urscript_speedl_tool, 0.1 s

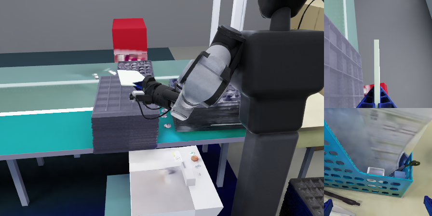R 709 578 1486, -28 58 76, 93 -4 38, 103. L -123 482 1094, -77 0 64, 11 -99 12, 5. Camera 813, 0 48 88, 100 0 0

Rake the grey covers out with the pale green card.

speedl(in_tool([0.000, 0.000, 0.000, 0.00, 0.00, 0.00]), a=5) # right
rq_move(0) # right
speedl(in_tool([0.004, -0.014, -0.013, 0.01, 0.04, -0.01]), a=5) # left
rq_move(255) # left
